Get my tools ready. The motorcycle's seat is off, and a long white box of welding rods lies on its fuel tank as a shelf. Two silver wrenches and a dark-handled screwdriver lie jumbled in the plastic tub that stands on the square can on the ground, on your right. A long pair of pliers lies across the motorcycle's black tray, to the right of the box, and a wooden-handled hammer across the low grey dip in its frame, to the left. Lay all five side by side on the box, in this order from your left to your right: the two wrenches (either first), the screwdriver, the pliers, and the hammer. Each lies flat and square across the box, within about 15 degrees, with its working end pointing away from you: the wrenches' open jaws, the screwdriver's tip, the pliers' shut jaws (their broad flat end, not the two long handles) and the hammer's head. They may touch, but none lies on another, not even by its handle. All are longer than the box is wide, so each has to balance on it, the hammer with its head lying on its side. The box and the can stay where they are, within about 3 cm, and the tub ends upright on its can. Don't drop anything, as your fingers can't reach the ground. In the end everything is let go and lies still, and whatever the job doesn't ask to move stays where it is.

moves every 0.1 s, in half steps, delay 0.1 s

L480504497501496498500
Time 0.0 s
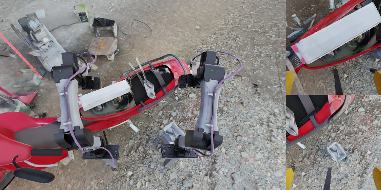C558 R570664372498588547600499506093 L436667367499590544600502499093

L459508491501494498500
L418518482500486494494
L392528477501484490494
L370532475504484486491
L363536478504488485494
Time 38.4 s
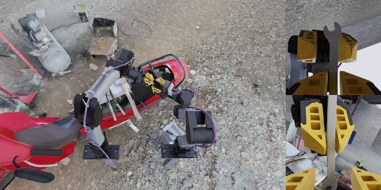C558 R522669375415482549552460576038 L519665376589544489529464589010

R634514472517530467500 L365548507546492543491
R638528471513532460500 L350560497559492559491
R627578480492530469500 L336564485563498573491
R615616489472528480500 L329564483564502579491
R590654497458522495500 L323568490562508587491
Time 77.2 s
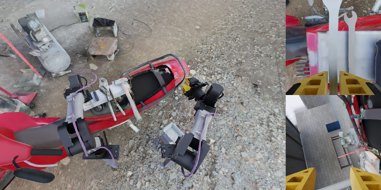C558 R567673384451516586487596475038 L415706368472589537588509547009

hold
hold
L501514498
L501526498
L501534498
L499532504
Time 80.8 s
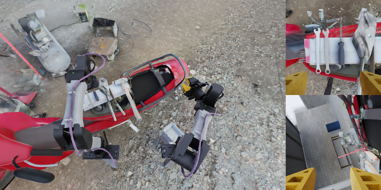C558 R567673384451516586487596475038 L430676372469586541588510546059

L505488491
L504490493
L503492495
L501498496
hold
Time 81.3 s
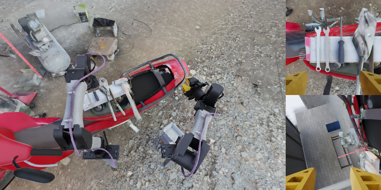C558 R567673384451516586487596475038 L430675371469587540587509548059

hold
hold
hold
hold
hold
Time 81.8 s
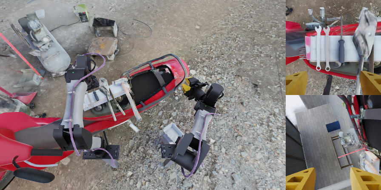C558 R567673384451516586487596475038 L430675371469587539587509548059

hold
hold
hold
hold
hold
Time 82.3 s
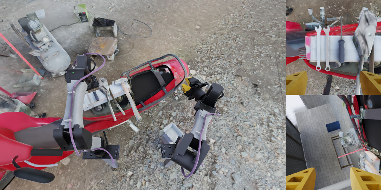C558 R567673384451516586487596475038 L430675371469587539587509548059

hold
hold
hold
hold
hold
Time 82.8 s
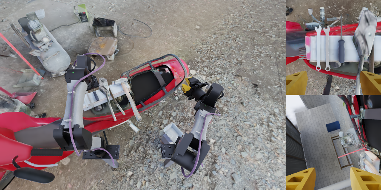C558 R567673384451516586487596475038 L430675371469587539587509548059

done
